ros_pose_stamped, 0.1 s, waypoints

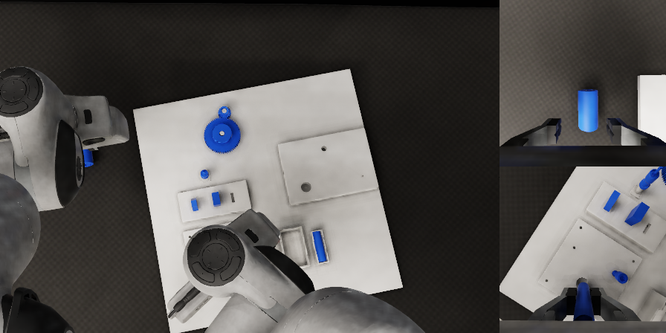R 343 73 44, 0 -1 -100, 69 -73 1, 15. L 540 323 59, 0 1 -100, 18 -98 -1, 54. Camera 276 35 1121, 21 0 -98, 0 -100 0
right_pose: {position: {x: 0.3432, y: 0.0729, z: 0.0438}, orientation: {x: 0.929, y: 0.370, z: 0.000, w: 0.003}}
right_gripper: {position: 0.0147}
left_pose: {position: {x: 0.5400, y: 0.3233, z: 0.0592}, orientation: {x: -0.996, y: -0.092, z: 0.000, w: 0.006}}
left_gripper: {position: 0.0539}

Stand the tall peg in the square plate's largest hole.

right_pose: {position: {x: 0.3426, y: 0.0726, z: 0.0434}, orientation: {x: 0.929, y: 0.370, z: 0.001, w: 0.003}}
right_gripper: {position: 0.0000}
left_pose: {position: {x: 0.5502, y: 0.3171, z: 0.0496}, orientation: {x: -0.996, y: -0.090, z: 0.001, w: -0.002}}
left_gripper: {position: 0.0544}
